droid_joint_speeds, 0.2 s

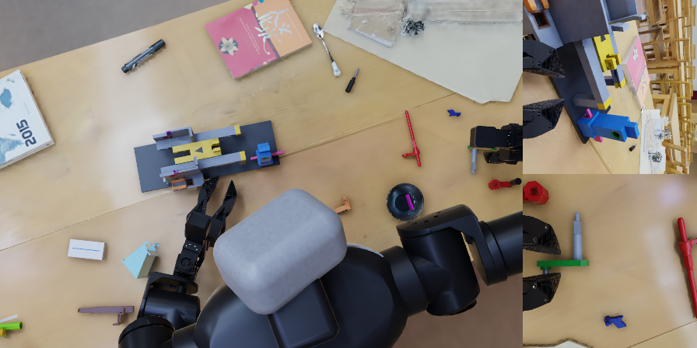R joints -16 -103 78 -95 -27 -4 17, 170 -608 19, 15 2 -99, 90 -41 13, 24. L joints 31 25 -21 -116 2 10 -10, 316 38 42, 69 -59 -42, -65 -76 0, 28. Camera 96 24 1403, 15 -6 -99, -35 -94 0

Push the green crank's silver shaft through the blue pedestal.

[0.00, 0.00, 0.00, 0.00, 0.00, 0.00, 0.00, 1.00, 0.00, 0.00, 0.00, 0.00, 0.00, 0.00, 0.00, 0.67]
